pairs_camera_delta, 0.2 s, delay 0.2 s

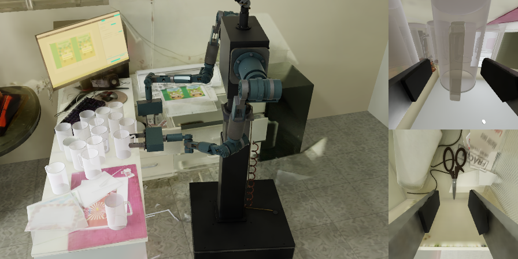R -272 -44 2432, 0 82 57, 97 -14 20, 40. L -311 56 1942, -99 7 -11, 13 56 -82, 70. Base. Camera 1222, 0 -83 -56

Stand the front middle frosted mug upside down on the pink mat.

R: position x=+1 y=-1 z=-6 grip=+1 | L: position x=+4 y=+2 z=-3 | base forward=+0 left=+0 turn_left=+0.0
